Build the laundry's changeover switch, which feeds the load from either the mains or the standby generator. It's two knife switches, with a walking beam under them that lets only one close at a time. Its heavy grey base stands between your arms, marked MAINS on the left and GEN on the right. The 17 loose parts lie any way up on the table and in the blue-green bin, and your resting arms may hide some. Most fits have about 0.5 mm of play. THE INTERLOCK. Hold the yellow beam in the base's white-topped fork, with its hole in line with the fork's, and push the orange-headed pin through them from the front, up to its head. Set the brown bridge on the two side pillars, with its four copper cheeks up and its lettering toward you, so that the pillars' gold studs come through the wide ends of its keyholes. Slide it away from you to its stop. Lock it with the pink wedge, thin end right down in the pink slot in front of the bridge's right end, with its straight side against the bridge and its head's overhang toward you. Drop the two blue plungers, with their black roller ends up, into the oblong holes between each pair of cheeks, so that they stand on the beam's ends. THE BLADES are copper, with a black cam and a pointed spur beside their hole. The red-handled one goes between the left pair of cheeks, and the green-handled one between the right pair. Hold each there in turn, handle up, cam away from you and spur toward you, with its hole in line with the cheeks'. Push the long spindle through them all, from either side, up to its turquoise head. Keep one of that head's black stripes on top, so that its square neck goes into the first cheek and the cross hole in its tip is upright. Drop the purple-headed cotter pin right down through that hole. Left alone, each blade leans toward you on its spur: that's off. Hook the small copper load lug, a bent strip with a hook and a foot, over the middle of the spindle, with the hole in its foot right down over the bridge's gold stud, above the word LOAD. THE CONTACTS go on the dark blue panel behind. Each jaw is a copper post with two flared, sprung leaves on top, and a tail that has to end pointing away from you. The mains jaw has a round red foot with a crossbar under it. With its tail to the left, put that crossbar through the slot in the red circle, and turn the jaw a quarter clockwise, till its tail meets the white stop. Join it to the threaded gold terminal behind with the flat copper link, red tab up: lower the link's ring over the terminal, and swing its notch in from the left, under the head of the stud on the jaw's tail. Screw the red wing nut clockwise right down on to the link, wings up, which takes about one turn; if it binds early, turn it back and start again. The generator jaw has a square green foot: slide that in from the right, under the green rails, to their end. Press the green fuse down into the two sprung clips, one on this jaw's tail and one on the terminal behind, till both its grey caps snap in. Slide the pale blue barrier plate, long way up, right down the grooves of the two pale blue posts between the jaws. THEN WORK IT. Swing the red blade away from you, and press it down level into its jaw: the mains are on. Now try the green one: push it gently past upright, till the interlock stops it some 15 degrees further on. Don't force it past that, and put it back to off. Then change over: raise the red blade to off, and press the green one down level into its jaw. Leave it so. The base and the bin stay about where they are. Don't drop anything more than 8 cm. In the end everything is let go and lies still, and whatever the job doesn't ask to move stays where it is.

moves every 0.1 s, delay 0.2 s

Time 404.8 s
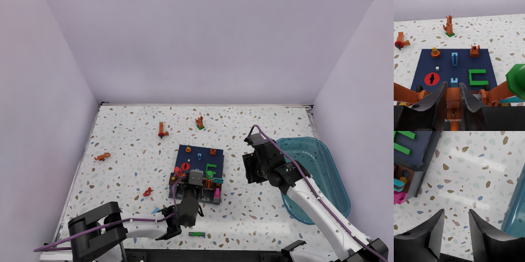C556 R550706345483582555596500529034 L498711349512508599599500488017

L504501502
L505499500
L505499500
L505499500
L505499500
L504499500
L503499500
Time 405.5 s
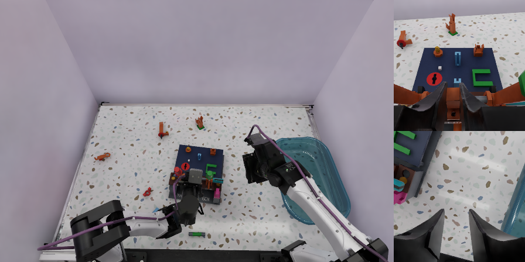C556 R550706345483582555596500529034 L498712350512509599599501488017

L502499500
hold
hold
hold
L501500499
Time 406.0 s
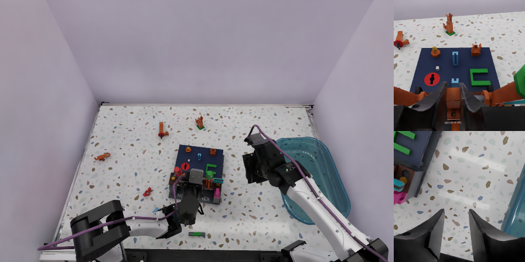C556 R550706345483582555596500529034 L499712349513509599599501487017

L501501498499500499490
L501502498
L501502498
L501503499
L501504498
L501504499
L500504499
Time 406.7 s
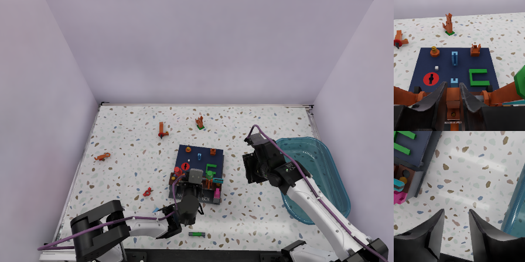C556 R550706345483582555596500529034 L499712349513509599599499487017

L500504499
L500504499
L500505499
L500505500
L500504500
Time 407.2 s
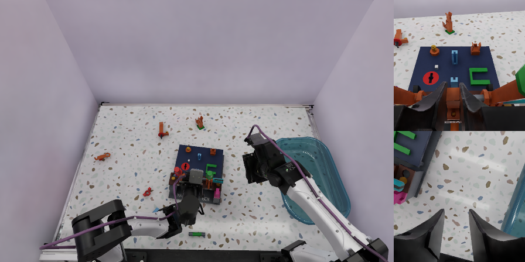C556 R550706345483582555596500529034 L499713349513509599599500487017

L500503500
L499502500
hold
hold
hold
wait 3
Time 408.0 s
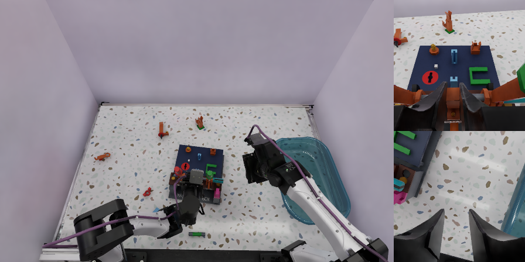C556 R550706345483582555596500529034 L499714350513509599599500487017

hold
hold
hold
L500501500500500501516
L500501500500500501516
L500501500500500501515
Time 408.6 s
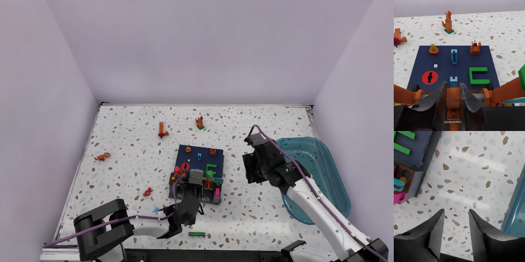C556 R550706345483582555596500529034 L499714350513509599599499487018

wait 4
L497500496499499502500
L494501493499498503500
L494497484498499504500
L492494477498499506500
L495490466497505511511
